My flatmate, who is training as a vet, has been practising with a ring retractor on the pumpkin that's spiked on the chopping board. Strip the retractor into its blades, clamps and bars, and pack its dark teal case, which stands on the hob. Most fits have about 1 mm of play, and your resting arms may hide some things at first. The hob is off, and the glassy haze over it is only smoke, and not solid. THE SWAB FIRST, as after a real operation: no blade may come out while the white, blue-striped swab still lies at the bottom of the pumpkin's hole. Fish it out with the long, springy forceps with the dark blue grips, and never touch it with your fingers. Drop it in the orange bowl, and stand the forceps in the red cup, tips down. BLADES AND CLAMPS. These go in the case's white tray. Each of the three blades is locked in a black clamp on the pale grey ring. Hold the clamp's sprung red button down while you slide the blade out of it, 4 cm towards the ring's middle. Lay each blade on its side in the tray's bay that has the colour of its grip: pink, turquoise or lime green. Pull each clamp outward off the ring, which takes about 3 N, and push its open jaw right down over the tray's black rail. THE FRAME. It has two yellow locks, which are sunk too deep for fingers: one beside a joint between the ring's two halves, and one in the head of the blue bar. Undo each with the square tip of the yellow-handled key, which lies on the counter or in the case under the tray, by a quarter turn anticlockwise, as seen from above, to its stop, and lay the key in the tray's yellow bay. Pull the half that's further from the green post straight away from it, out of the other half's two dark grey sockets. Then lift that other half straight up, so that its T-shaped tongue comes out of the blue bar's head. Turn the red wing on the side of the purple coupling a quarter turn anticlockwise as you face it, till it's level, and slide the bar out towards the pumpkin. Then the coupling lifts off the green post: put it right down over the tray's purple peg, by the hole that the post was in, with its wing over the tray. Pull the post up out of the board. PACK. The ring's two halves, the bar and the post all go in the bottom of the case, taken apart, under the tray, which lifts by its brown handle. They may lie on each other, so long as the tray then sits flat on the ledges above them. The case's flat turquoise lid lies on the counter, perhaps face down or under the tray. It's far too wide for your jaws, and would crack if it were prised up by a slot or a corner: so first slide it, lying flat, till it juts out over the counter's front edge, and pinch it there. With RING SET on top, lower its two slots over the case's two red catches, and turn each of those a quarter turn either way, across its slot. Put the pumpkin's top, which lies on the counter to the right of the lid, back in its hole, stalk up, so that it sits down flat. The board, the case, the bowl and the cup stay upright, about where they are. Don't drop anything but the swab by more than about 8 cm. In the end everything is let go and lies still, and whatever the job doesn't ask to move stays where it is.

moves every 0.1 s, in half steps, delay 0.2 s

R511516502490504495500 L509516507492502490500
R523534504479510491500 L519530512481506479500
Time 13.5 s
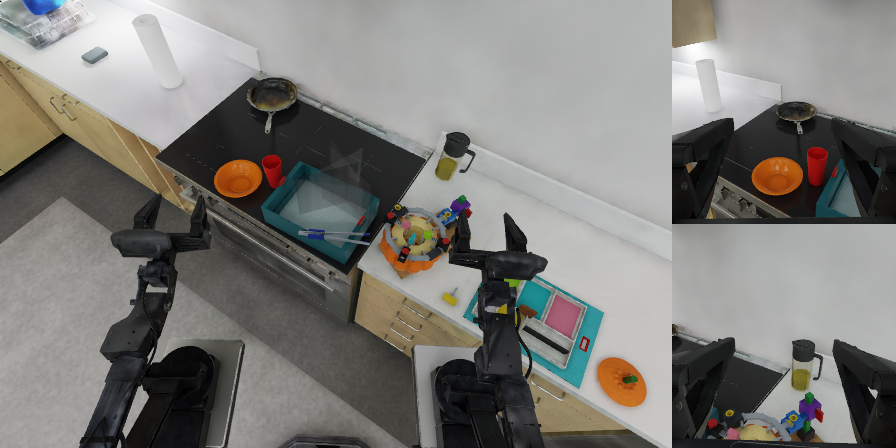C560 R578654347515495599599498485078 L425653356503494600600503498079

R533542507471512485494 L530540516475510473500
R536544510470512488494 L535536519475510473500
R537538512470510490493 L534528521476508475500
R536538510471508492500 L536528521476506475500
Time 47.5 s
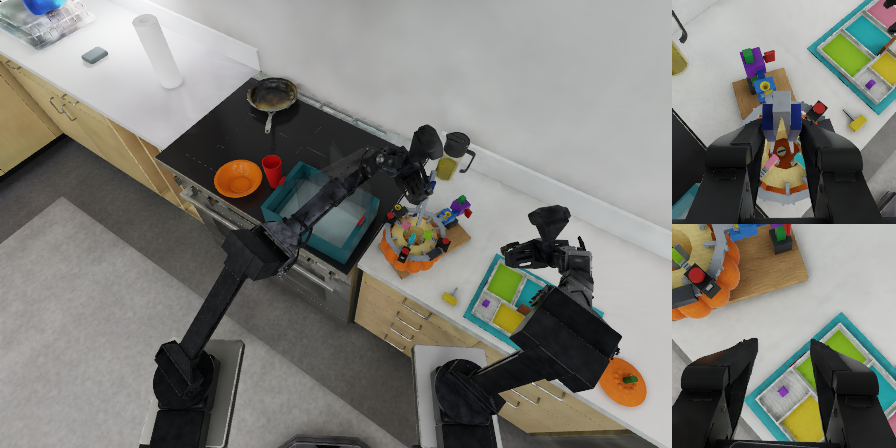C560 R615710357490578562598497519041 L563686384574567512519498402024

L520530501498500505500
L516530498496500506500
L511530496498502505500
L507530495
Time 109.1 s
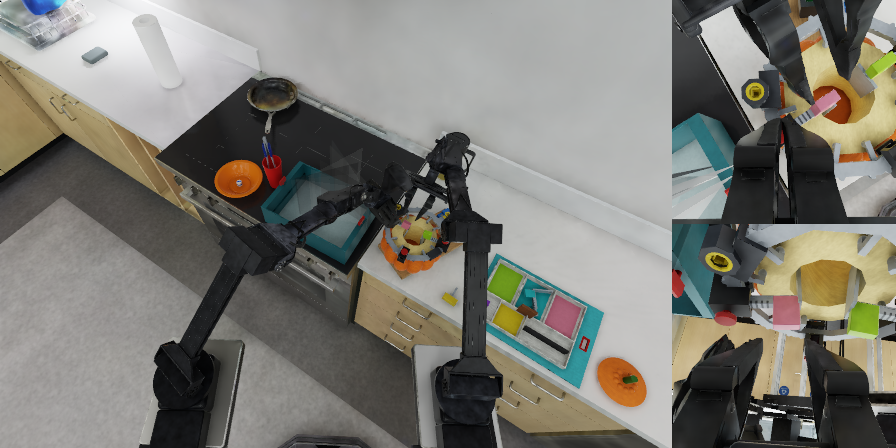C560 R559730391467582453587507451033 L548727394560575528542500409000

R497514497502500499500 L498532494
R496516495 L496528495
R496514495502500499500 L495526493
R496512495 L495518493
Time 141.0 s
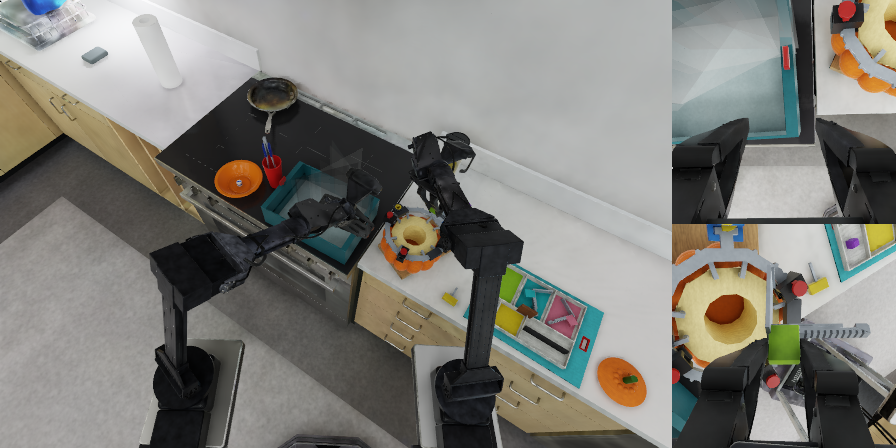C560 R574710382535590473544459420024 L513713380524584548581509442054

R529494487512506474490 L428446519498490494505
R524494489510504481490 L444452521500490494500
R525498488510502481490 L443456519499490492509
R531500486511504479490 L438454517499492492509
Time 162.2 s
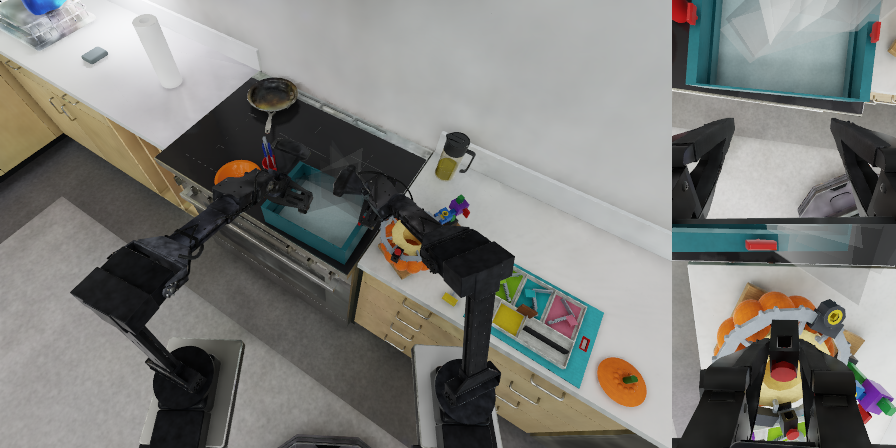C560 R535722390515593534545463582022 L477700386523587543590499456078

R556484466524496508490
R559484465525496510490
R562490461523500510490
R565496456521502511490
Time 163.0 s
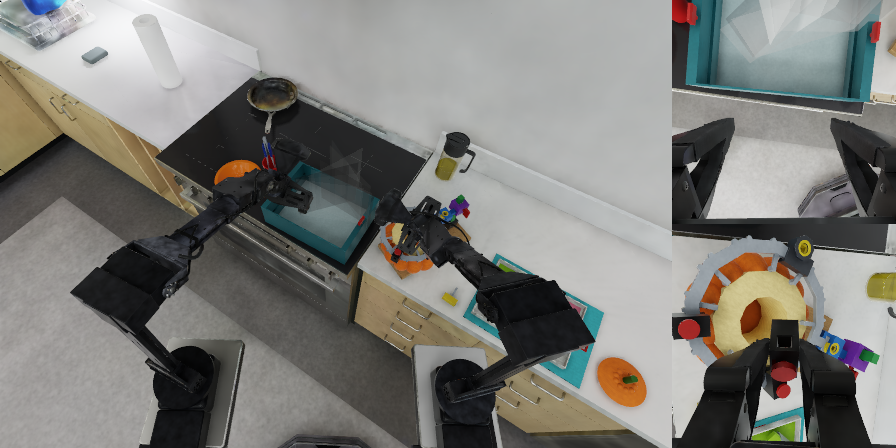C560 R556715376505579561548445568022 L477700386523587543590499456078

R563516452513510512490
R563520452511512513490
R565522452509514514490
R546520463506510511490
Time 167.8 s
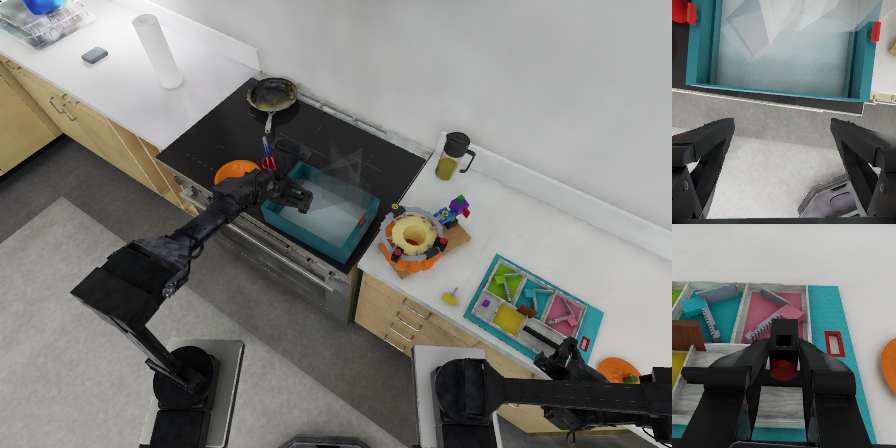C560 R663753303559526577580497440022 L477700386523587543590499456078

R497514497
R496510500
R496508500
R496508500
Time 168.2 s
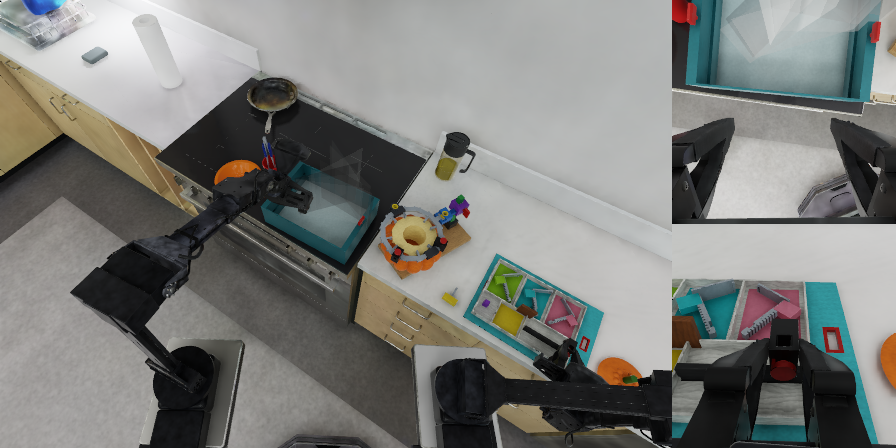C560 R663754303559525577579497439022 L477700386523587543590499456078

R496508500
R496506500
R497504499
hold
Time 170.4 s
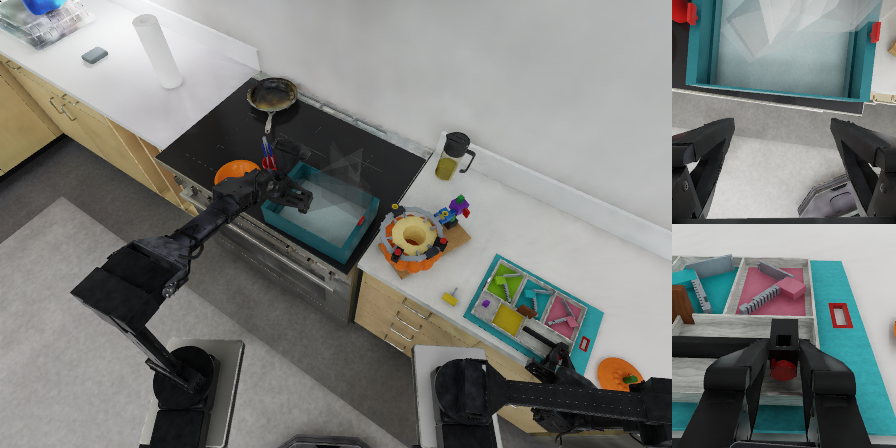C560 R662764303559525577579498439022 L477700386523587543590499456078

R498504501
R498504501
R498504501
R498504501
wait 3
R500502500500500500514
R500504500501500502509
R500502500500500500506
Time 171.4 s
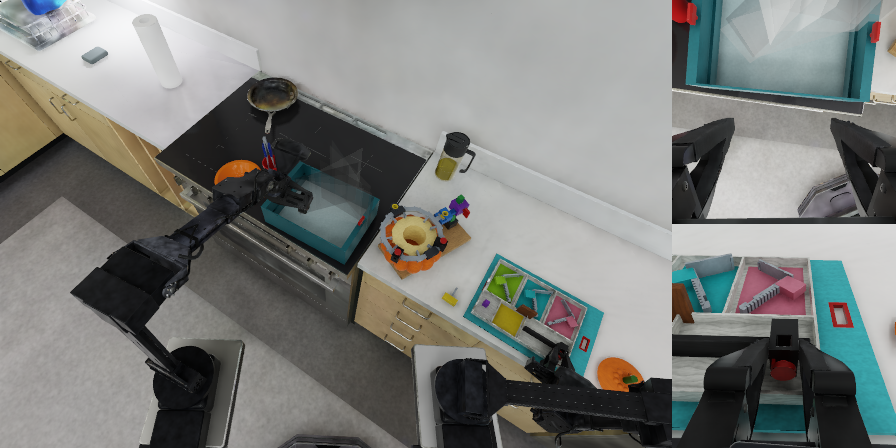C560 R662764303559524577579498439022 L477700386523587543590499456078

R503494501
R503494501
R501494502
R490464491
R478432483501500502500
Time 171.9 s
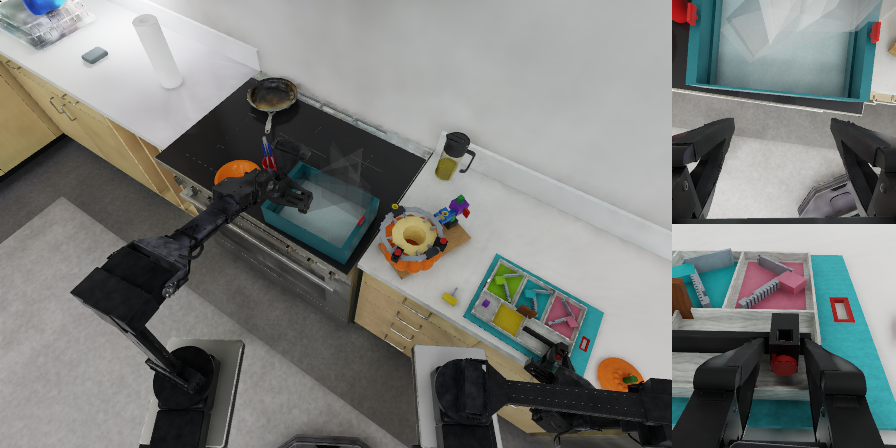C560 R662765302559525576579498439030 L477700386523587543590499456078

R459412509497504508500
R443410541494510513500
R429418578488506513500
R422424594485502510500
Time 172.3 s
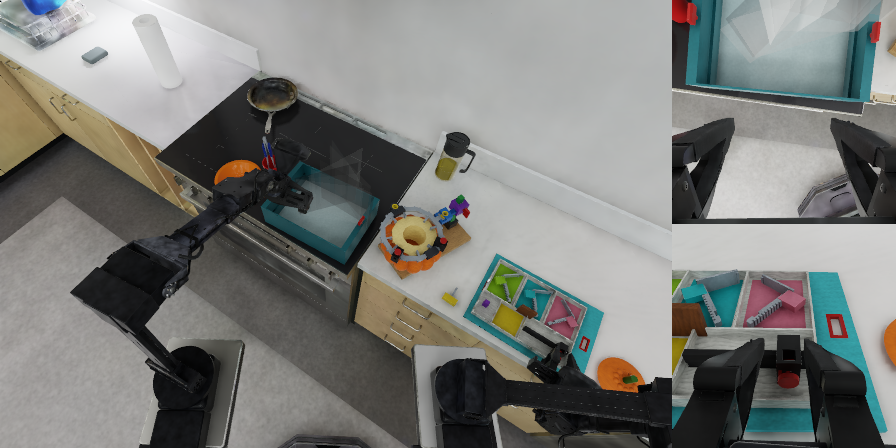C560 R659754302561527575578499437030 L477700386523587543590499456078

R427440579485502506500
R435452561487500501500
R443460547489500500500
R458472531491500499500
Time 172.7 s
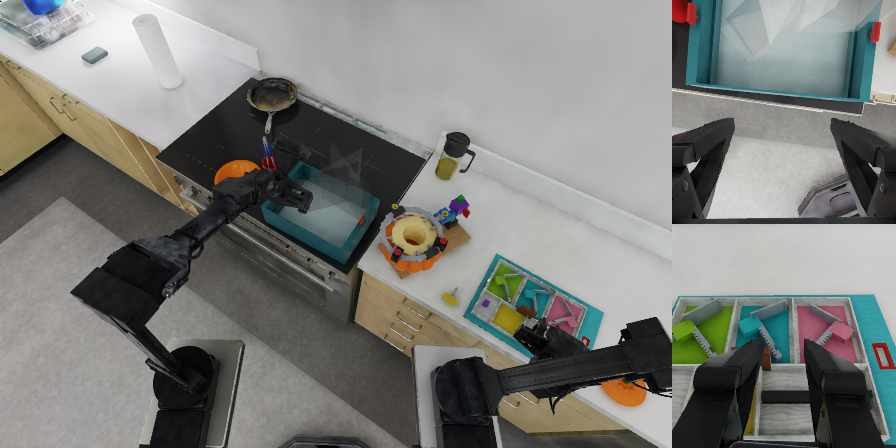C560 R647742318560535572578497437030 L477700386523587543590499456078

R455476532491498499500
R448474537490498497500
R437470548492494495500
R451478536492494497500
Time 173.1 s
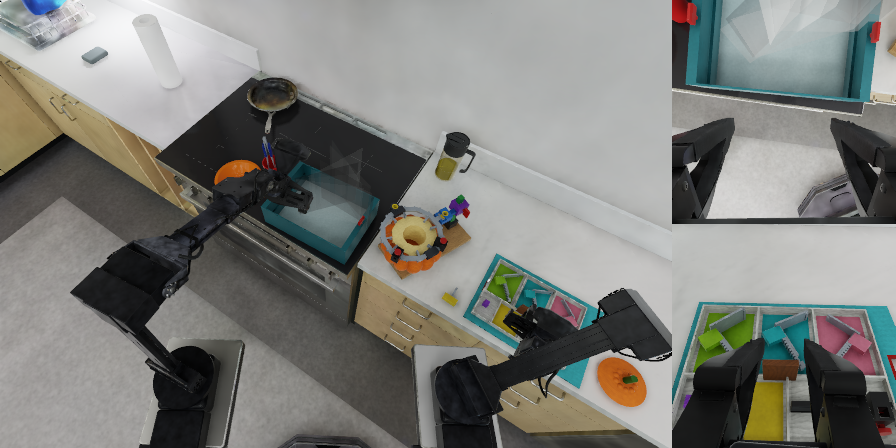C560 R640736325561537570577492437030 L477700386523587543590499456078

R451480529494496496500
R447480531493496494500
R431476543493490494500
R447484529494492496500
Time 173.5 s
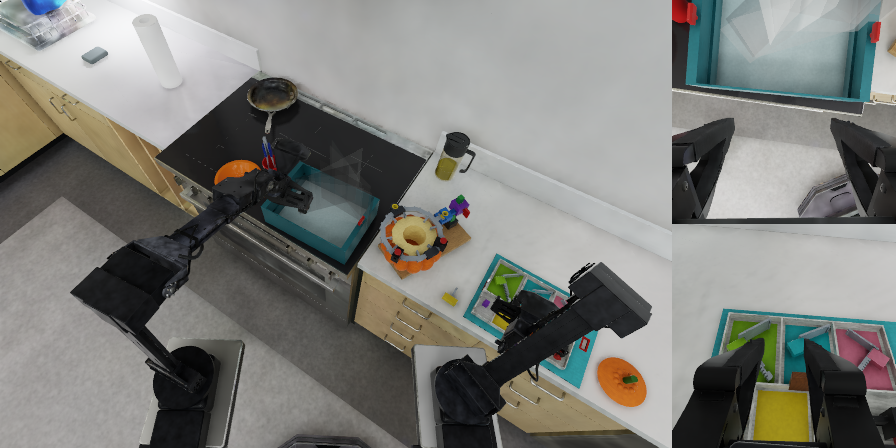C560 R632731333560537571579487440030 L477700386523587543590499456078

R447486524496494495504
R443488524496496495500
R426484537498490494500
R445490525496492495500
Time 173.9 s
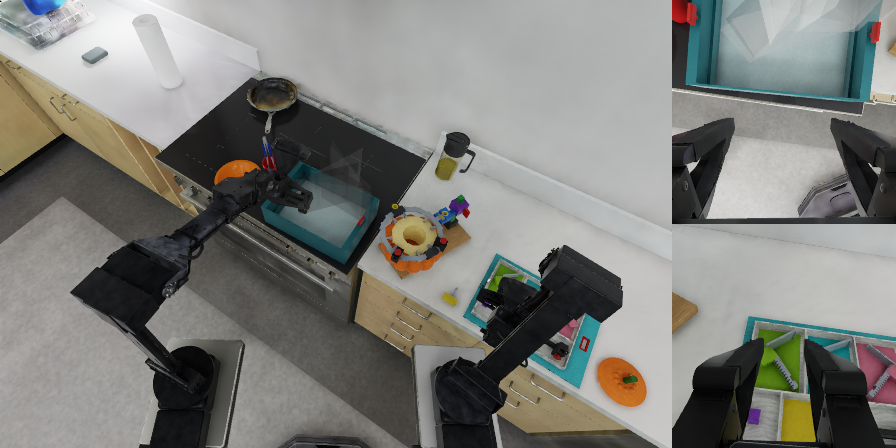C560 R622727340558536573581483444032 L477700386523587543590499456078

R448494520497494497500
R441494518499496496500
R423492529498490494500
R441496520499492496500
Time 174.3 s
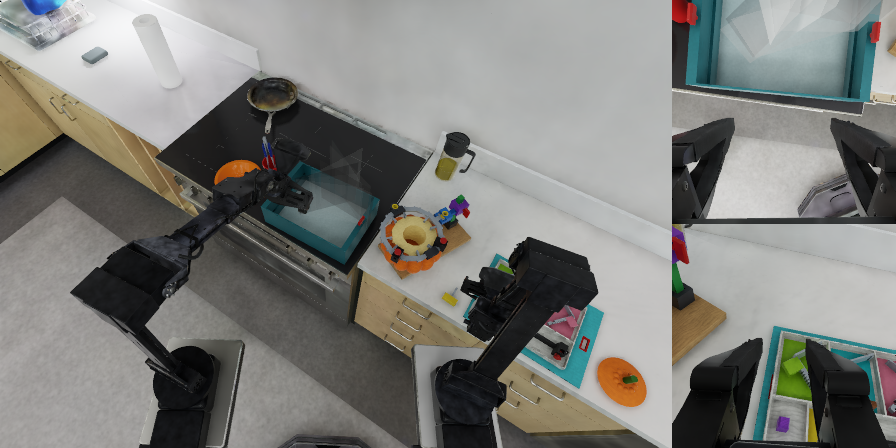C560 R612724346555534576583480448033 L477700386523587543590499456078

R446498514499496498500
R442500516499498498500
R422500525499492498500
R444500521
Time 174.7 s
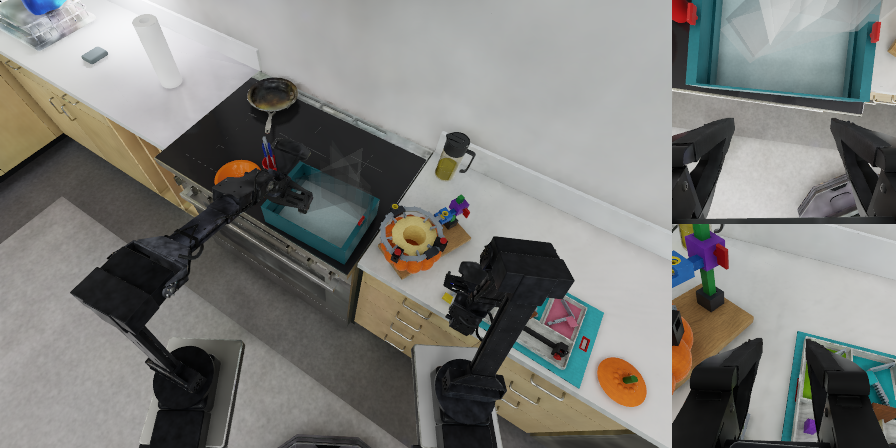C560 R600723350553533579585478452033 L477700386523587543590499456078

R445504519502498499500
R441506518
R419510522502496499500
R439510515
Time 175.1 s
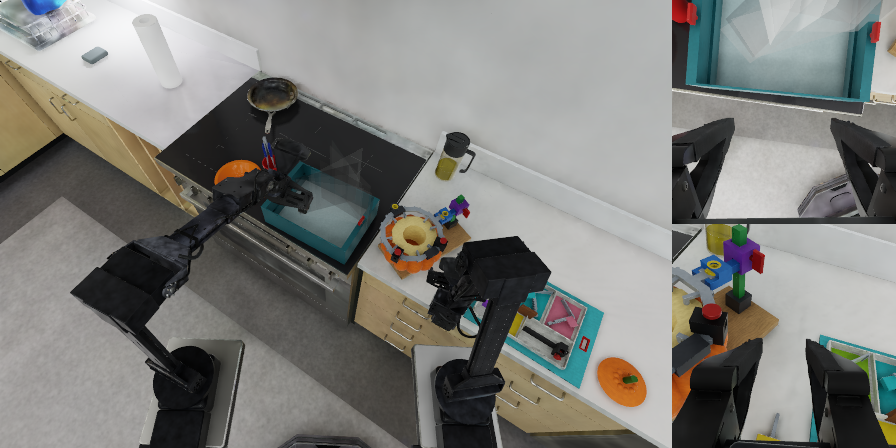C560 R591722353551532580586477455033 L477700386523587543590499456078

R444512511503502501505
R438516511503506503505
R420520513504504505500
R440516510
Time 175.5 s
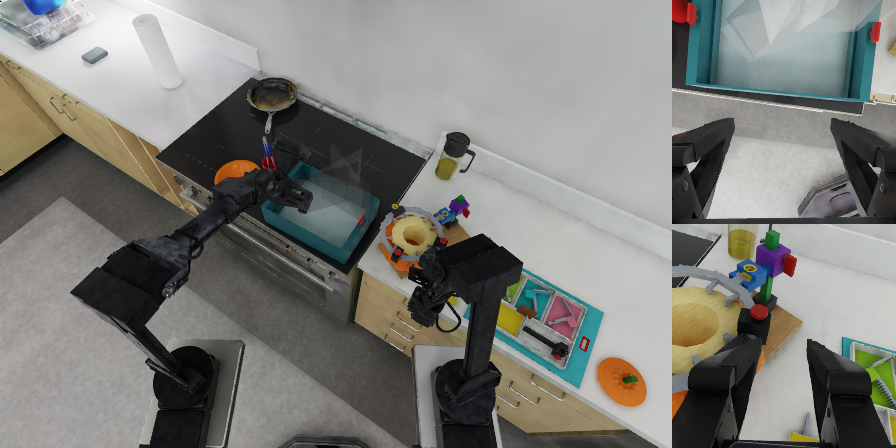C560 R578723357550530581587479455036 L477700386523587543590499456078

R443518507502506506500
R436522507504510509500
R424524508504510511500
R439520504503506507500
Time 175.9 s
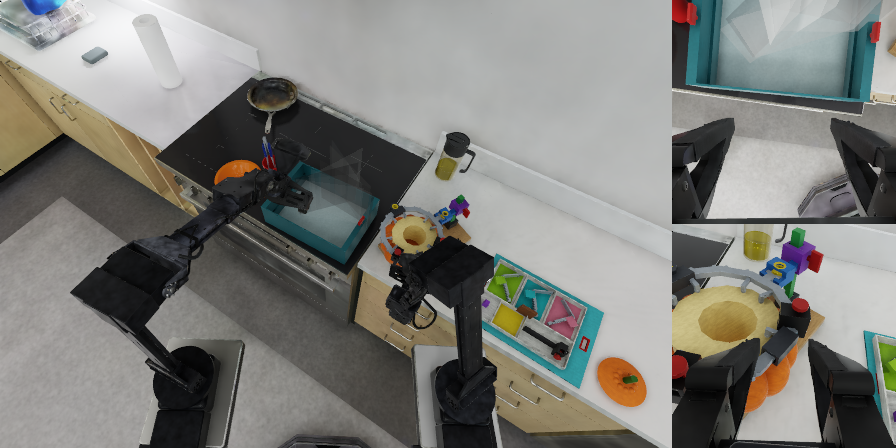C560 R568725359551529581586482452037 L477700386523587543590499456078

R451520501503508507500
R458520501501510508500
R458518501502508510500
R464514501501506508500
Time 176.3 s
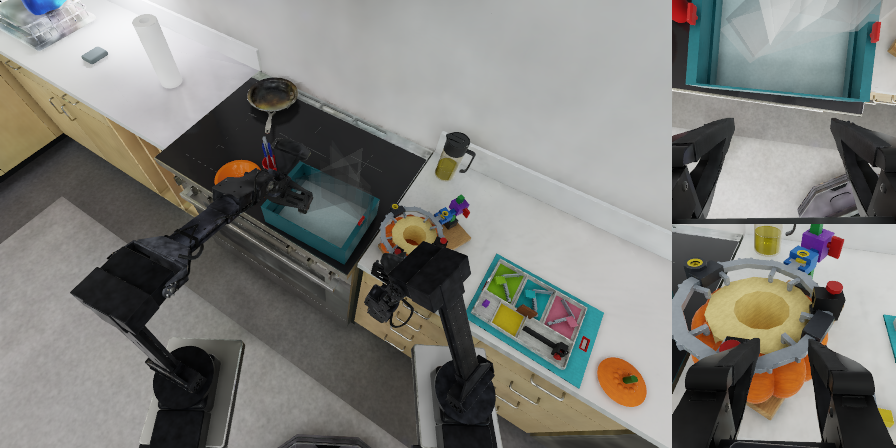C560 R557729360553530579584488448037 L477700386523587543590499456078

R470514501502506506500
R473512502502504506500
R475510501501502504500
R477508502501502504500
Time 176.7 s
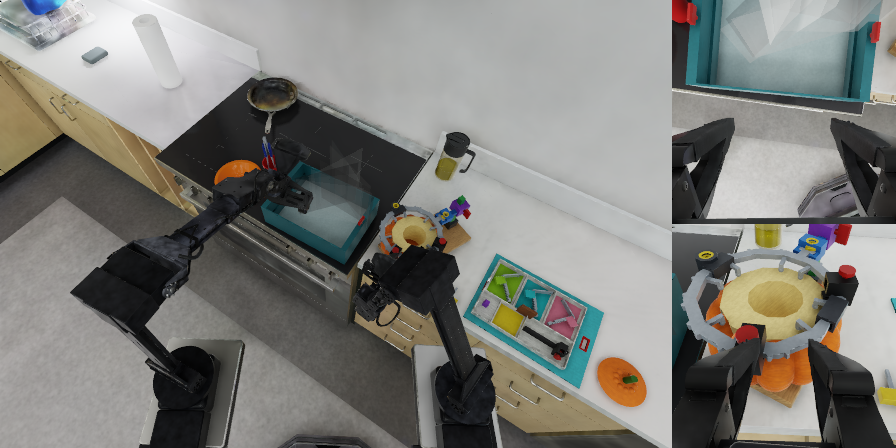C560 R551731360556532576582493443037 L477700386523587543590499456078

R479508502501502504500
R479508502501502504500
R483506500
R489504500
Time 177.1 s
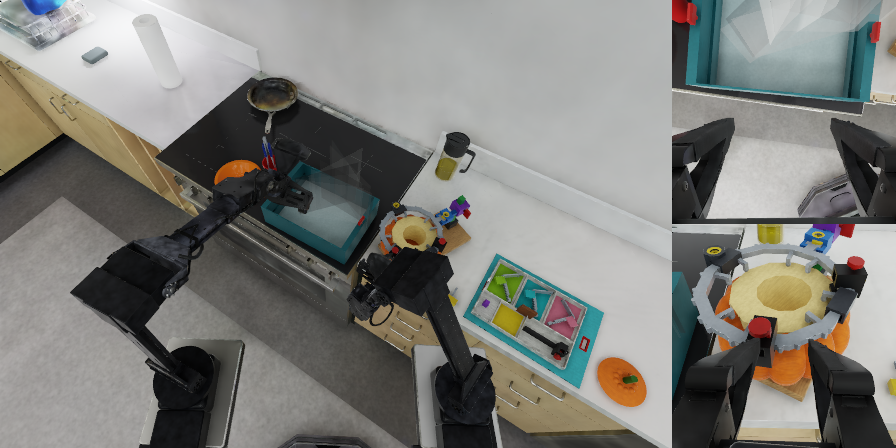C560 R549732360557532576581496441037 L477700386523587543590499456078

R494502500
R494502502
R494502502
R496502501
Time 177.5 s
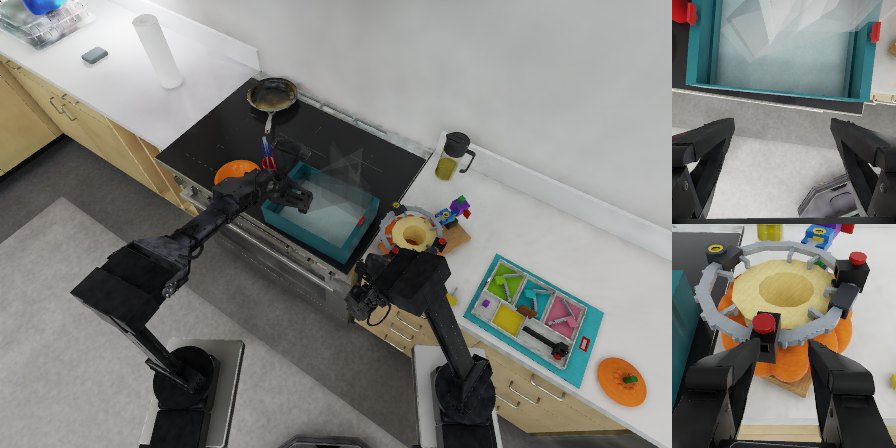C560 R547733360557533575580497441037 L477700386523587543590499456078

R498500501
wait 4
R489502500502506499500
R481502501504512499500
R476506505505516496500
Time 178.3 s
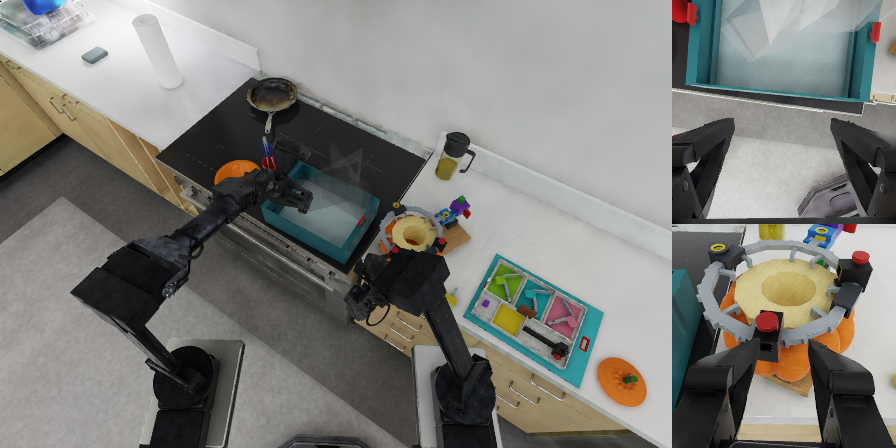C560 R547733360557532575580497440037 L477700386523587543590499456078

R478508510507520495500
R496510517505514496500
R509508518502508499500
R517506517
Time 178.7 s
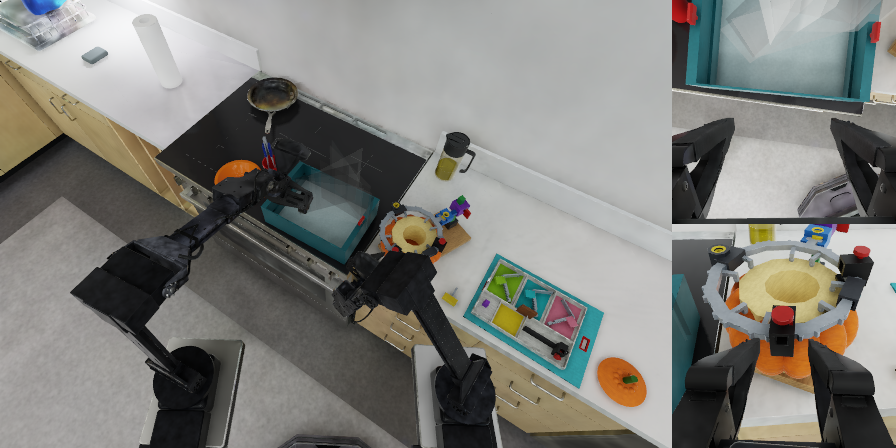C560 R543734361564529571575496434037 L477700386523587543590499456078

R519506516
R517506517
R516506515
R516506515
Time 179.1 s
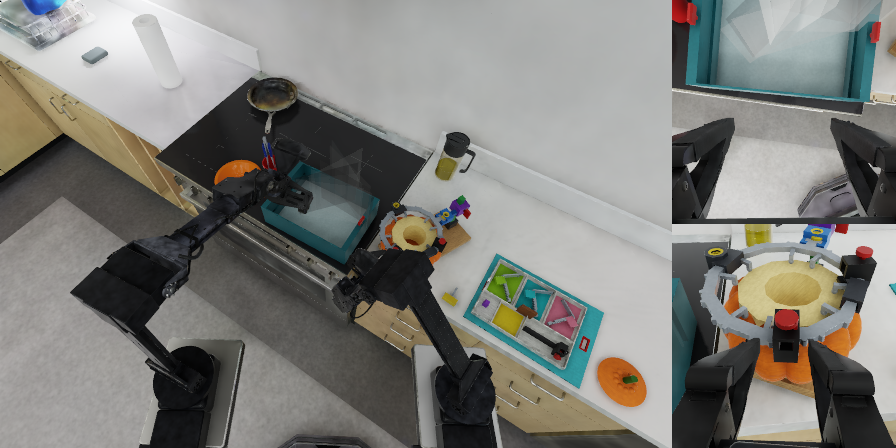C560 R544735364566528570573496432037 L477700386523587543590499456078

R516506513
R510504509
R506502504
R503502503
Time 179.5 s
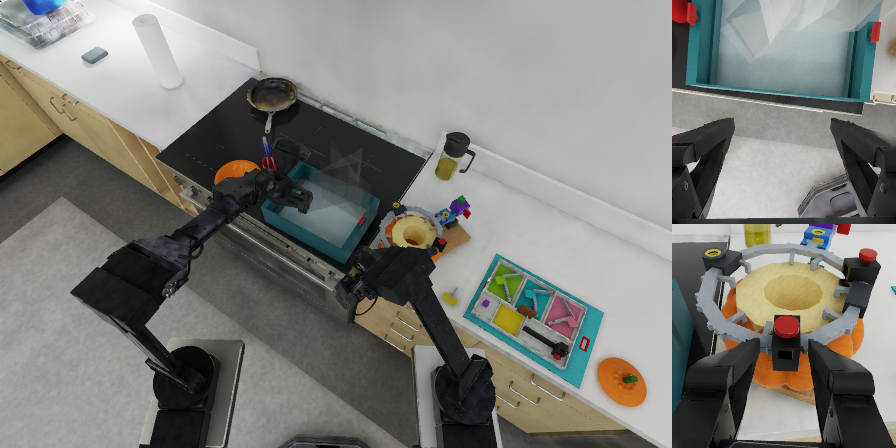C560 R546736365566528570574496432037 L477700386523587543590499456078

R503500503
R503500503
R505500502
hold
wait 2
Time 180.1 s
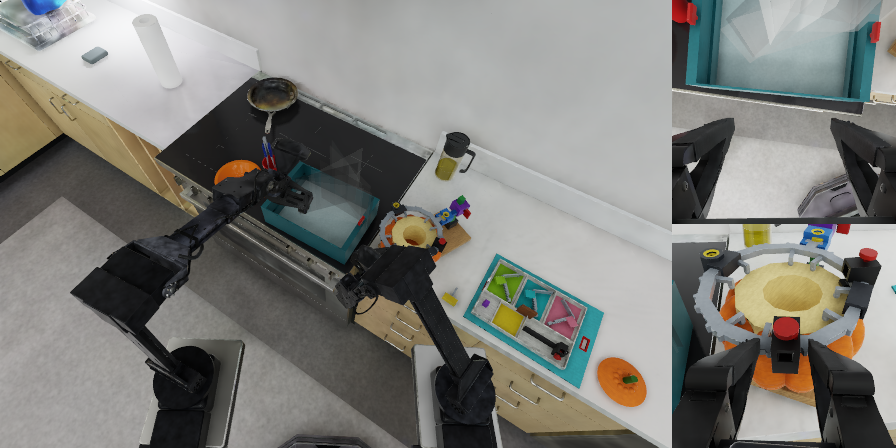C560 R546736366566528569573496432037 L477700386523587543590499456078

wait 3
R502500499500500500462
R500498500500500500462
R500498500500500500476
R500498500500500500479
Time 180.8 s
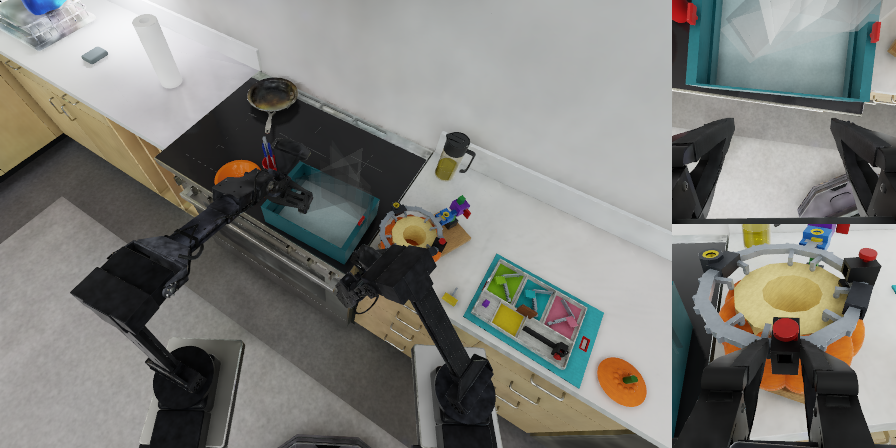C560 R547736366566528569573496432023 L477700386523587543590499456078

R500498500500500500479
R500498500500500500479
R491502493
R482502486497500503490
R469502473
R453502467
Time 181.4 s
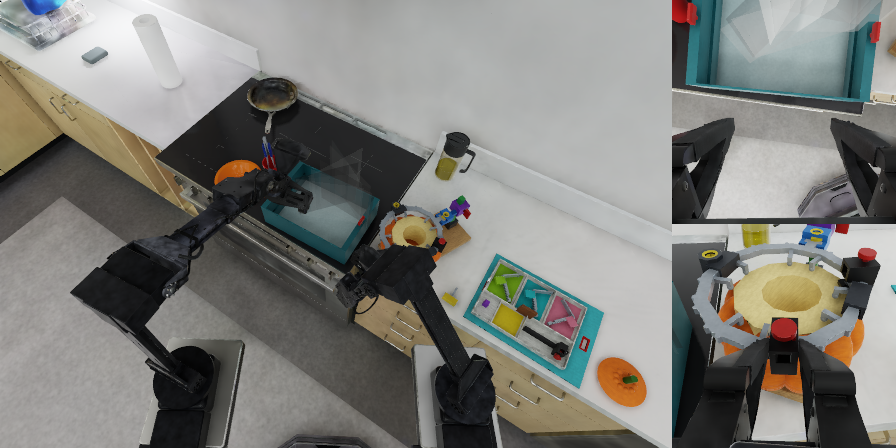C560 R547736366567529569573497431022 L477700386523587543590499456078

R440500461
R439500459
R461490472492484507490
R484480487486474514490
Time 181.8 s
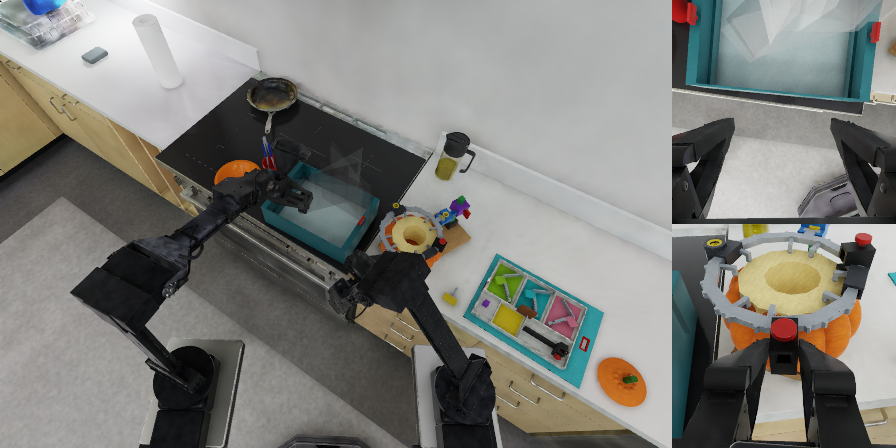C560 R540736361566531568572498431022 L477700386523587543590499456078

R505472492484470519490
R514472492482468520490
R522476490481470522490
R527476487481472524490
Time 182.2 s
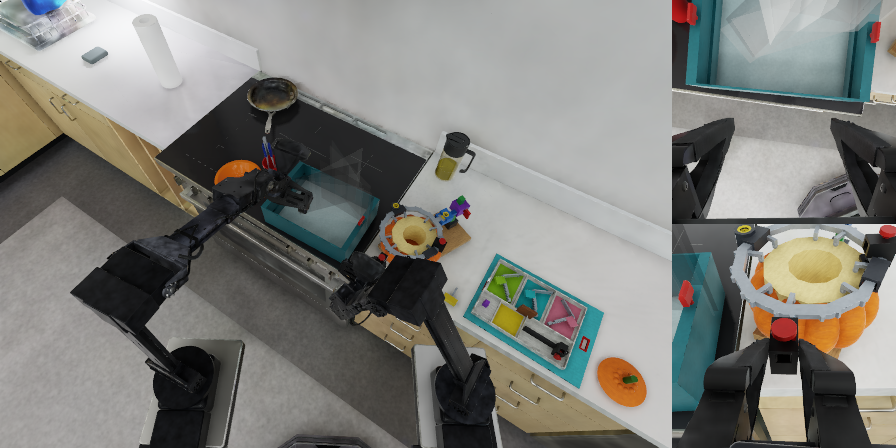C560 R536733359554539574581501441022 L477700386523587543590499456078

R538480481480474525490
R545484477478474526490
R560490471476478526490
R571492467475482524490
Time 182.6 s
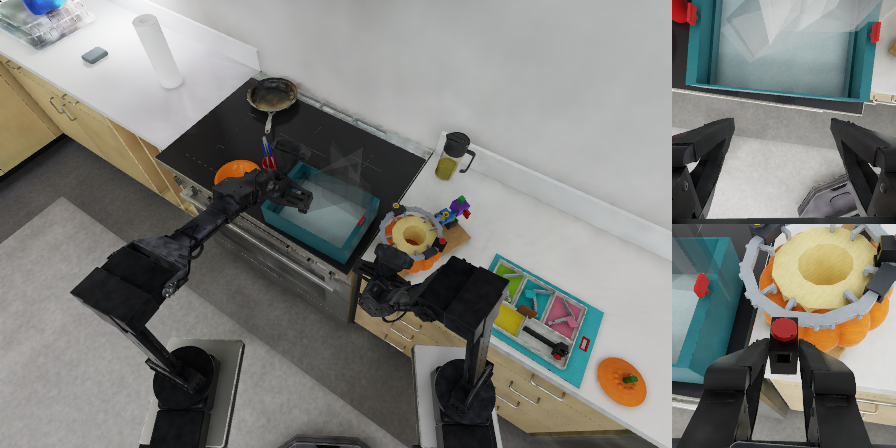C560 R541727358531556577590510457022 L477700386523587543590499456078

R560500471481488518490
R559506469482494513490
R563512463480496510490
R576512463478500510490
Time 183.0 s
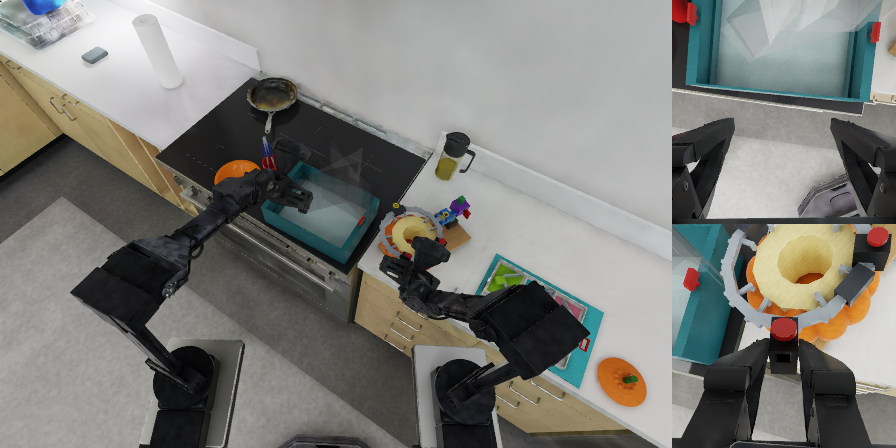C560 R552725355515568572591520463022 L477700386523587543590499456078

R579516461478504509490
R579520459475504507490
R575520461475506507490
R577524460474506506490
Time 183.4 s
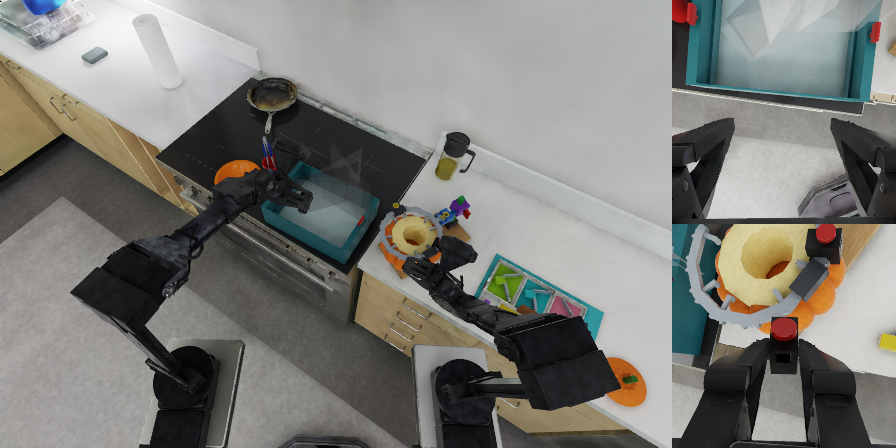C560 R565725350510575565589523460022 L477700386523587543590499456078

R575526461474508506490
R574524463475510507490
R552516478483506506490
R553516482483506506490
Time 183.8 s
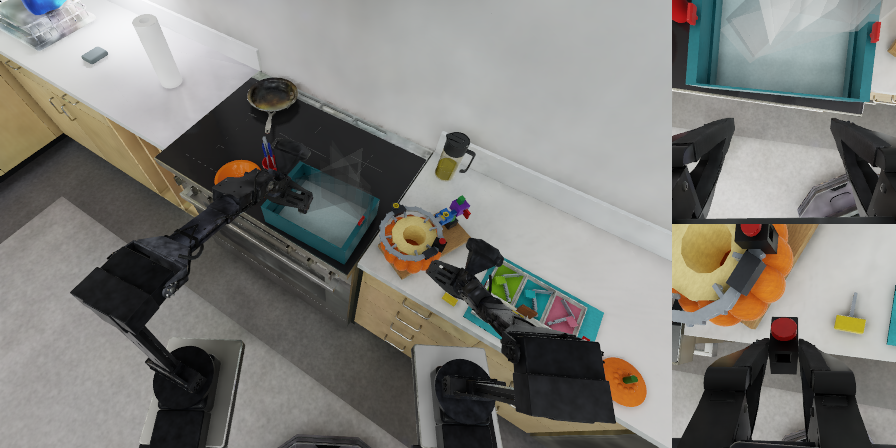C560 R579728344510584554585521452022 L477700386523587543590499456078

R559522480480506510490
R573524472477510513490
R577524473475510514490
R573526472475508514490
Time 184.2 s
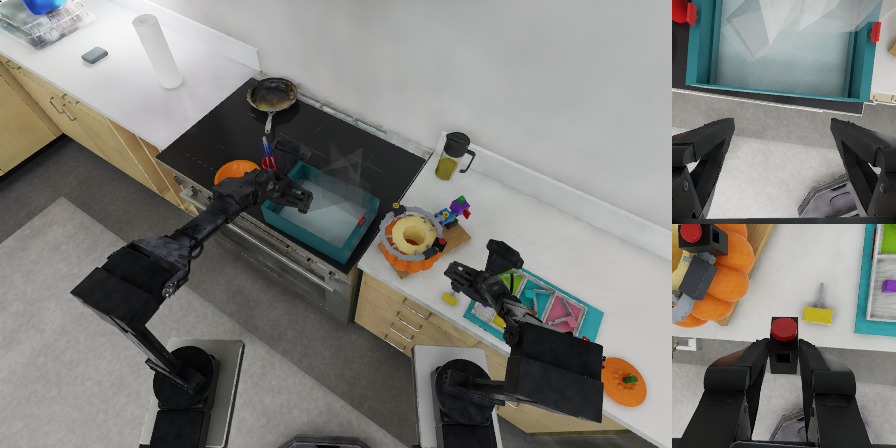C560 R590730340509589544582519445022 L477700386523587543590499456078

R571526473475506514490
R574526474476504516490
R575526473476504516490
R573526472478504515490
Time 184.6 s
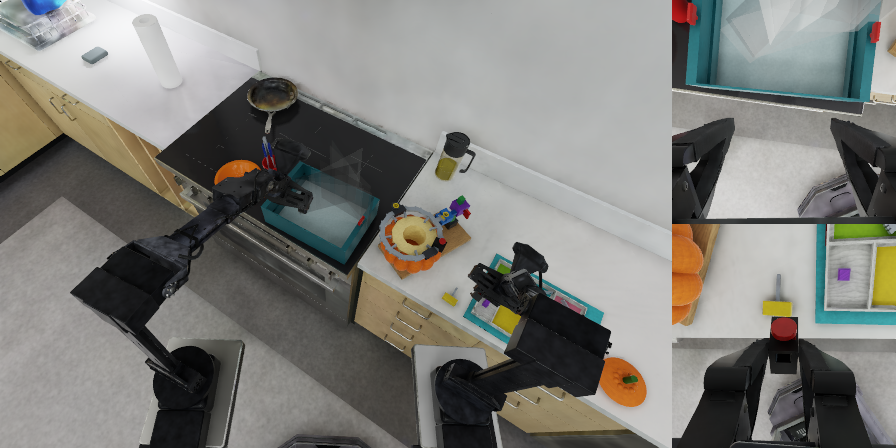C560 R602734336505594533578517440022 L477700386523587543590499456078

R573526472478500515490
R574528474478498515490
R574528474478498515490
R574528474477496513490
